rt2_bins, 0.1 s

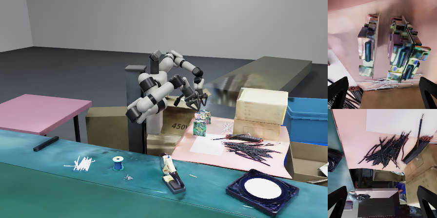R 324 -253 288, 57 2 -82, 2 100 4, 89. L 349 176 141, 22 -13 -97, 42 91 -2, 89. Base. Camera 329 -1875 863, -12 93 -34, 99 13 0

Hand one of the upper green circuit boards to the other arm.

0 128 128 128 128 128 128 1 123 128 126 129 128 125 2 128 128 128
